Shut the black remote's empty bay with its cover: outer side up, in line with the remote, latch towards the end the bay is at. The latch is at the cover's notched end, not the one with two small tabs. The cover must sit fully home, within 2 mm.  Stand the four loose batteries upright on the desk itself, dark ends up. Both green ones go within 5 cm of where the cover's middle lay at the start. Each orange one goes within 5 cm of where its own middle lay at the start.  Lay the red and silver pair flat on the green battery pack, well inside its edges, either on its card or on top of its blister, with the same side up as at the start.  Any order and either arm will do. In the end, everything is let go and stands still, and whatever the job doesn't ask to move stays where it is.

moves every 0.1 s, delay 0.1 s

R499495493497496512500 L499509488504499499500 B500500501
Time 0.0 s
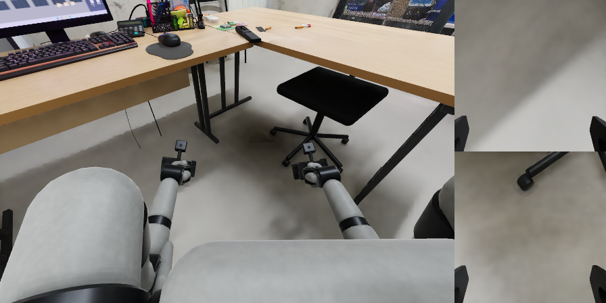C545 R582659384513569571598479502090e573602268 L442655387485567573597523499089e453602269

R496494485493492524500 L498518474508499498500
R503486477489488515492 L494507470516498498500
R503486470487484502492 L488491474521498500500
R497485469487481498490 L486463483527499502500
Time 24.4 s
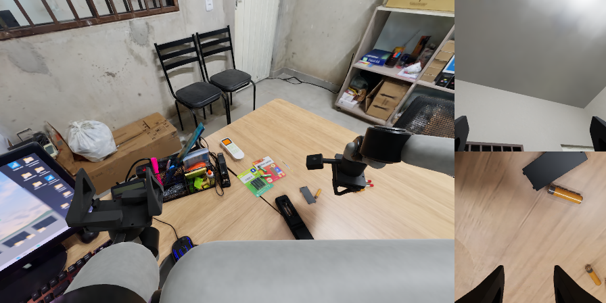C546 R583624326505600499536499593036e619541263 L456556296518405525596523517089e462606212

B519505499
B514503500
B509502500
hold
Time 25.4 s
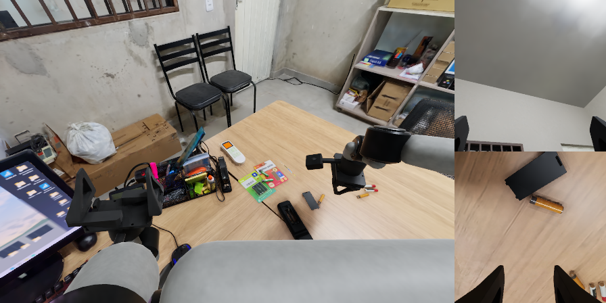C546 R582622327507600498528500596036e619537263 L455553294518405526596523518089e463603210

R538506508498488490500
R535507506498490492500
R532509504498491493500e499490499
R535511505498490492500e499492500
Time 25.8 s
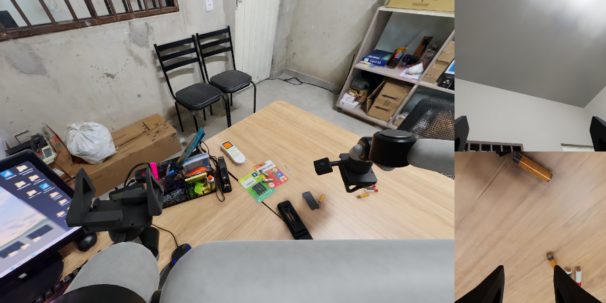C546 R594625330518598498512500599036e619535262 L455553294518405526596523518089e463603210

R537510509499490492500
R534509512501489492500
R534512509501489492500
R532512509501490493500
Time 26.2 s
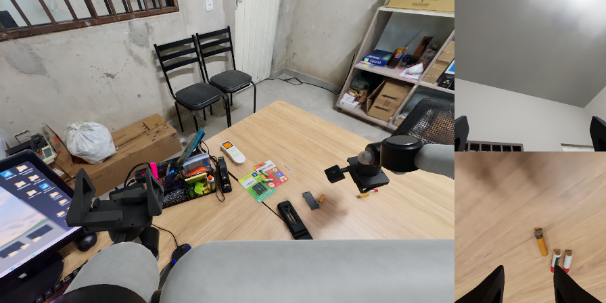C546 R606629333528596500499500600036e619534262 L455553294518405526596523518089e463603210

R521509504500494496500
R517506505501494496500
R515506506502493495500
R517508504502494495500
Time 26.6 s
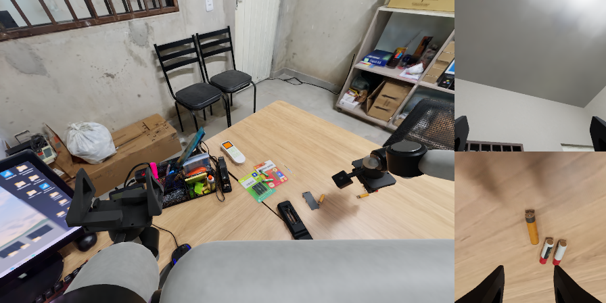C546 R615633335535594504488500599036e619535262 L455553294518405526596523518089e463603210

R513508503501494496500
R509506502500495497500
R507504502500496498500
R503505501
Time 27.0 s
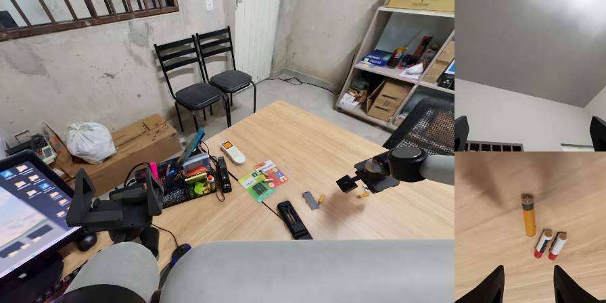C546 R620635336539592507482500598036e619536262 L455553294518405526596523518089e463603210

R502507500
R500509500
R501508501
R501505501
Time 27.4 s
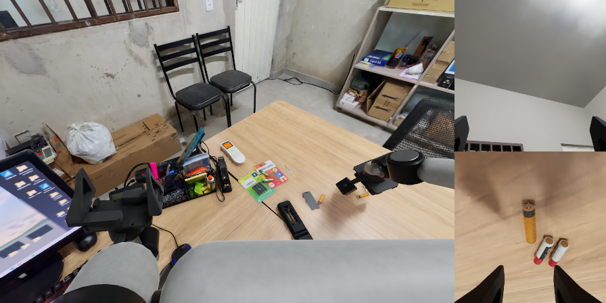C546 R620638336540592507480501598036e619538262 L455553294518405526596523518089e463603210

R501501501
R501499502
R502499502
R501499502
R501499502
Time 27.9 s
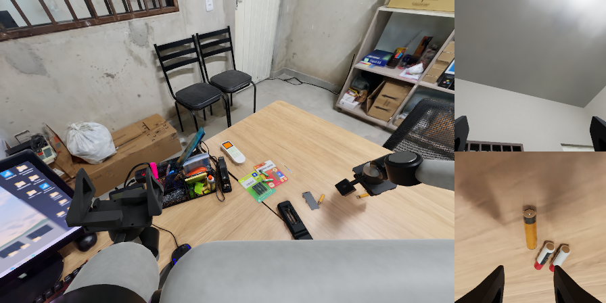C546 R620639336540592507480501598036e619539263 L455553294518405526596523518089e463603210

hold
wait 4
R498504499501498500500
R495509498501495500500
R493514495499494500500
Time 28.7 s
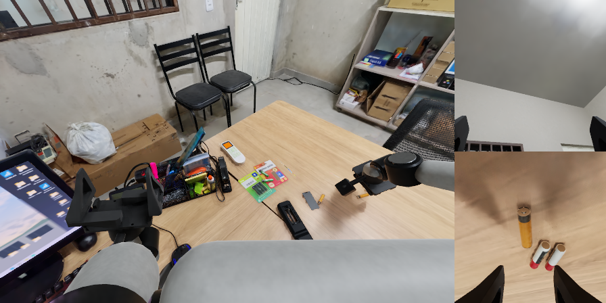C546 R620639337540591510478499598036e618539263 L455553294518405526596523518089e463603210

R493513496499495500500
R495510495499497500500
R497509495
R499509497
